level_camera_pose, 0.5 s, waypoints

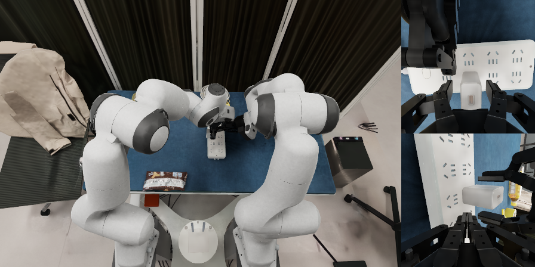R 106 1066 644, -81 59 8, -58 -81 6, 1. L 69 1049 615, 1 100 1, -7 1 -100, 50. Camera 1118, 1 87 50, 100 -1 0
R526767411419559508442419506001 L517762404501600501493501400050

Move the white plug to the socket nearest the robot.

R526766411419559508442419506000 L517762403500600500494500400050
